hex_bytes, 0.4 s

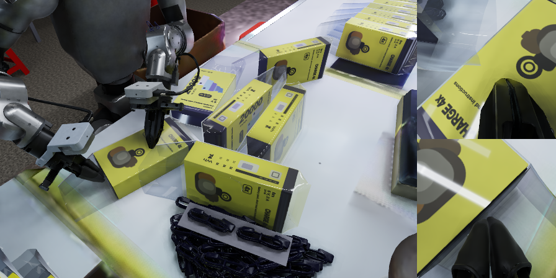R -225 419 333, 64 77 -7, -14 3 -99, 0. L -131 395 396, -13 64 -76, -97 8 24, 0. Camera 446, -3 70 71, 100 5 0

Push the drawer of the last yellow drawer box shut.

80B7F280A7F67FD808FFF7FD804800800800800FFF
